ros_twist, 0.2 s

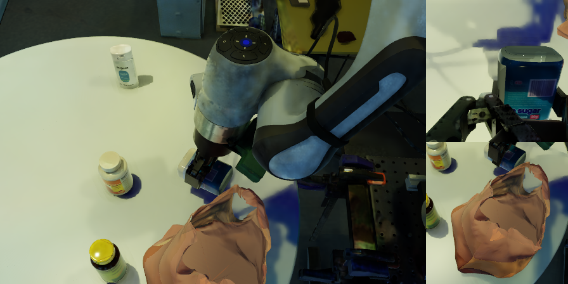R 521 -18 70, 18 1 -98, 41 91 8, 58. Camera 473 395 815, 4 -54 -84, -100 -7 0

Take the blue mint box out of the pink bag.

twist: {linear: {x: 0.004, y: -0.011, z: -0.090}, angular: {x: 0.00, y: 0.00, z: 0.00}}
gripper: {position: 0.019}
